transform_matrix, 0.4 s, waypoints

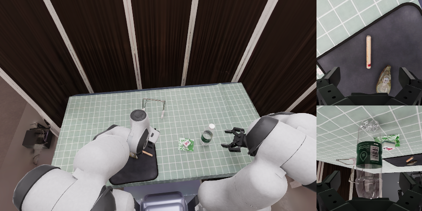R 338 -355 146, 38 78 -50, -90 44 1, 85. L 312 105 135, -1 0 -100, -90 44 1, 85. Camera -85 20 1101, 57 0 -82, -2 -100 -2
right matrix: -0.227 -0.897 0.379 0.338 -0.449 0.442 0.777 -0.355 -0.864 0.006 -0.503 0.146; gripper: 0.085
left matrix: -0.439 -0.898 -0.008 0.312 -0.898 0.439 -0.001 0.105 0.004 0.007 -1.000 0.135; gripper: 0.085

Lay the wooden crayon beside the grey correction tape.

right matrix: -0.226 -0.898 0.378 0.338 -0.450 0.441 0.777 -0.355 -0.864 0.005 -0.504 0.146
left matrix: -0.439 -0.899 -0.006 0.314 -0.899 0.439 -0.003 0.104 0.006 0.004 -1.000 0.134
